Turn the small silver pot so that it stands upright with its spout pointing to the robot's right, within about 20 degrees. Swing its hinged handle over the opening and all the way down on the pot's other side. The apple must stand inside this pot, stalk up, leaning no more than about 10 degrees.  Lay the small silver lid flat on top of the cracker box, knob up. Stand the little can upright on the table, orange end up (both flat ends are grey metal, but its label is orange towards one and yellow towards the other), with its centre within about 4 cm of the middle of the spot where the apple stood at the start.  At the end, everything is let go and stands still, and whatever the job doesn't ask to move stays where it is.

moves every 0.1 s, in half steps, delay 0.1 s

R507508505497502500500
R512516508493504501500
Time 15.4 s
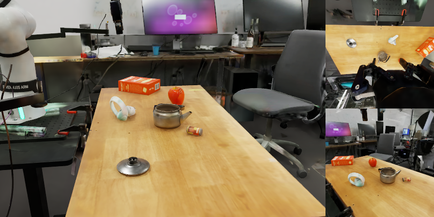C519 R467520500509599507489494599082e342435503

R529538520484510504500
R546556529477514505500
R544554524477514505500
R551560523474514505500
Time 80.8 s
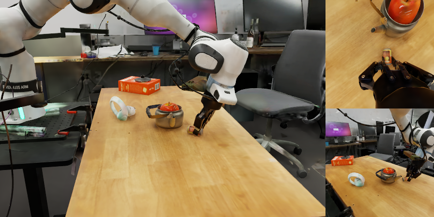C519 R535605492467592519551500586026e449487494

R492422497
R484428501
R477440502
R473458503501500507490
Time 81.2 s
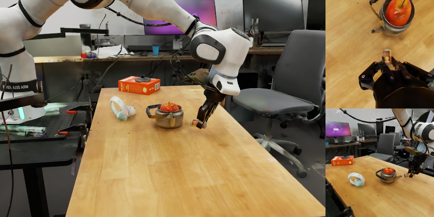C519 R537597491470593519551499586026e448484494

R472472502501500507490
R472480502501500507490
R472482502501502507490
R474480502501502507490
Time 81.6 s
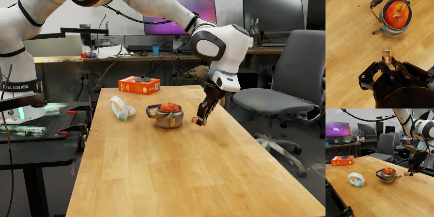C519 R537596491469593519551500586026e448482494

R476480503501500507490
R480480502
R486484502
R493492501
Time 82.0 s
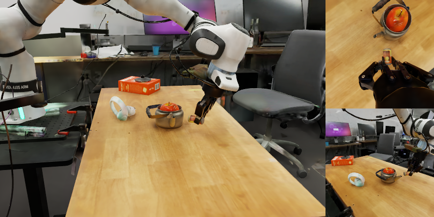C519 R534594491467592519550501586025e447481494

R496498501
hold
R501504501
R503504500
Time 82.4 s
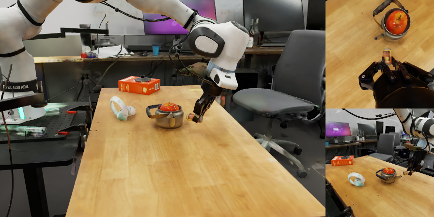C519 R533593491466592519551501586025e447480494

R504502499
R506502500
R506502500
R506502500
R506502500
R506502500
R506502500
R506502500
R506502500
R506502500
R504502499
R503502500
R503504500
R503504500
R500494506497502497490
R500482511496502496490
R497452530491504487490
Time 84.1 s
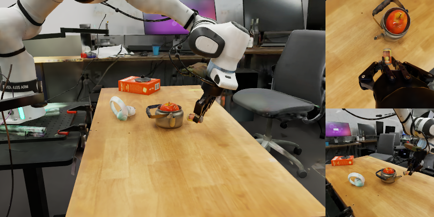C519 R534593491467592519551501586025e446478495

R492422548484504480490
R480398576476506471490
R464384593467506465490
R448398594463506463490
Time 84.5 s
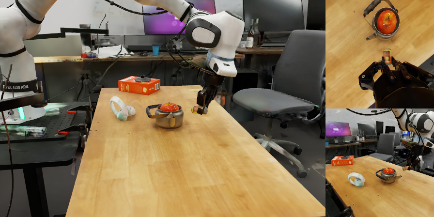C519 R539583501480597513555500583025e441469501

R436418587462506465490
R435444563467504470490
R437464556469504472490
R444474557467506468490
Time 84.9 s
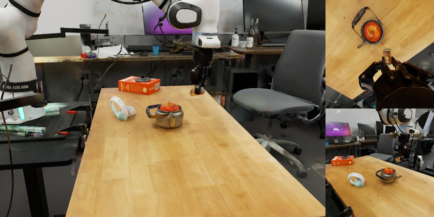C519 R537573516496600498559504581026e431454511

R451480548471504472490
R452484560473502471490
R456484568473502468490
R460486554476502471490
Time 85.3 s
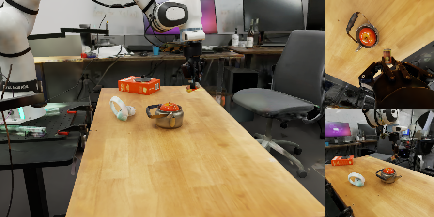C519 R535572525511598483563507577026e425449519

R459490565476502471490
R461490569473502468490
R465492560478500471490
R465494568478500471490
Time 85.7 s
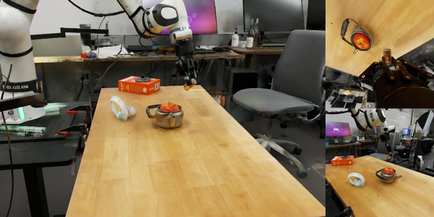C519 R532571536524592469567507574026e420448527

R466498572477502469490
R471498560478500474490
R471508565476502474490
R472514567473504471490
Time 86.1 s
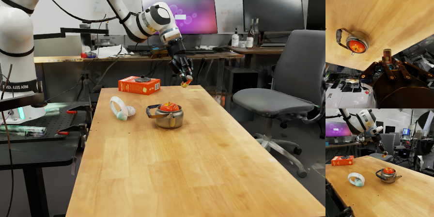C519 R530571548536584459570504571026e417449536

R481514559474502475490
R485522566473502473490
R492528568471502472490
R496532569471502472490
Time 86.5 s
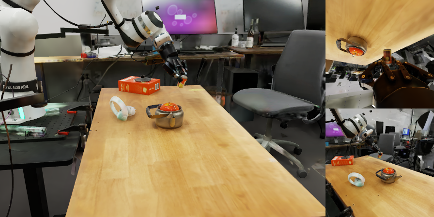C519 R526573558545573448574503568026e415453546

R497546571473500473490
R500556568474500475490
R503558560477500478490
R507562548480498481490
